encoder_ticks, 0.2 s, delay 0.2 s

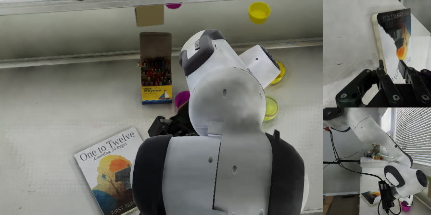R joints -9 35 -9 -107 46 104 -51, 529 -4 35, -18 73 -66, -3 67 75, 36. Camera 8 50 1149, 49 -7 -87, -14 -99 0
1944,2443,1941,828,2573,3229,1466,36

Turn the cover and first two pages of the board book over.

1944,2464,1942,835,2581,3245,1455,36
